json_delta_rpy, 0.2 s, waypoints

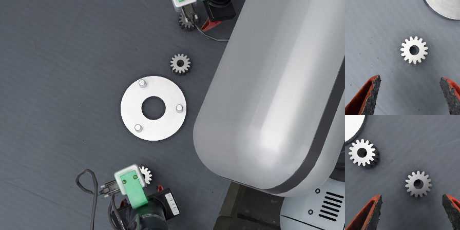R 273 -232 79, 29 25 -92, 63 -78 -2, 60. L 238 146 79, 25 -30 -92, -71 -70 3, 60. Camera 189 119 960, 6 -16 -99, -93 -36 0

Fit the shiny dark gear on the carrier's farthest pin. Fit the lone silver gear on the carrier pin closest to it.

{"right": {"position": {"x": 3.0, "y": 3.8, "z": -3.2}, "rotation": {"roll": 0.5, "pitch": -1.0, "yaw": 1.0}, "grip": 0.65}, "left": {"position": {"x": 3.2, "y": -7.0, "z": -3.7}, "rotation": {"roll": -0.9, "pitch": -1.0, "yaw": -1.0}, "grip": 0.65}}
